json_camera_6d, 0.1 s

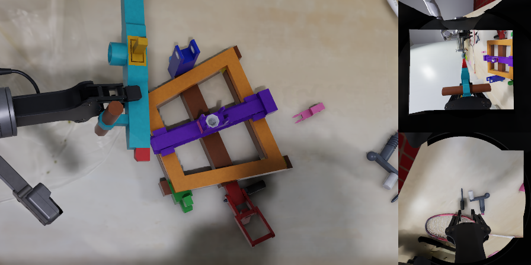R 437 80 881, -26 21 94, -65 -76 -1, 31. L -87 -45 587, 91 -16 39, -35 23 91, 22. Camera 848, 18 -23 -96
{"right": {"position": [0.437, 0.080, 0.881], "rotation": [-0.713, 0.617, -0.332, -0.653, -0.757, -0.007], "gripper": 0.031}, "left": {"position": [-0.087, -0.045, 0.587], "rotation": [0.233, 0.960, -0.153, -0.354, 0.230, 0.907], "gripper": 0.022}}

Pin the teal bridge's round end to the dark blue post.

{"right": {"position": [0.442, 0.083, 0.884], "rotation": [-0.734, 0.586, -0.343, -0.635, -0.772, 0.038], "gripper": 0.033}, "left": {"position": [-0.087, -0.045, 0.587], "rotation": [0.233, 0.960, -0.153, -0.353, 0.230, 0.907], "gripper": 0.010}}
